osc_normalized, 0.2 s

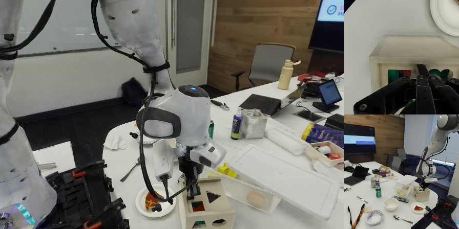R 417 -156 143, 2 -1 -100, 41 91 0, 0. Camera 137 -514 651, 46 76 -45, 86 -51 0

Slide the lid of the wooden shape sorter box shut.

[0.073, -0.036, 0.099, 0.000, 0.000, -0.005, 1.00]
